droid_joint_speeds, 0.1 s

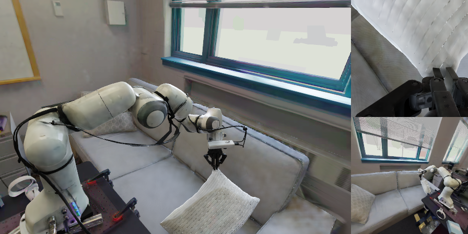R joints -14 69 6 -60 -30 118 -46, 695 -192 288, -20 -31 -93, -79 62 -4, 6. Camera -68 -651 1036, 62 65 -44, 73 -68 3

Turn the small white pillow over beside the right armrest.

[-0.17, 0.17, 0.11, -0.10, 0.09, 0.58, -0.07, 1.00]
